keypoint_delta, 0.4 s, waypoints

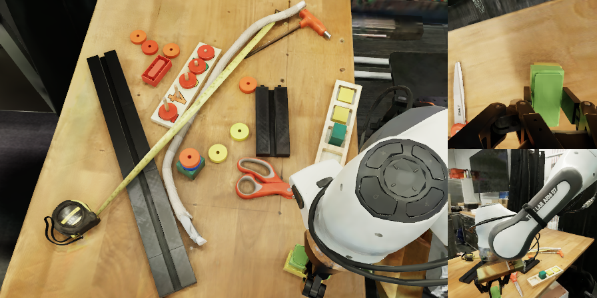R 132 633 117, 0 100 1, -39 1 -92, 32. Camera 685, -1 90 44, 100 1 0

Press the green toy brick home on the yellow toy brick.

R495504498489501470513500528
